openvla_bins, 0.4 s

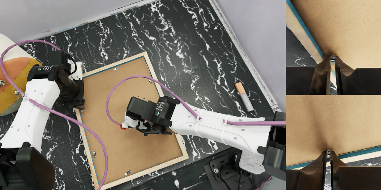R 82 110 709, -2 27 96, 3 -96 27, 7. L -233 36 752, 7 21 98, 100 -8 -6, 7. Camera 757, 0 -29 -96

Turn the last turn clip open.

127 128 128 131 143 177 0 128 128 128 128 128 128 0
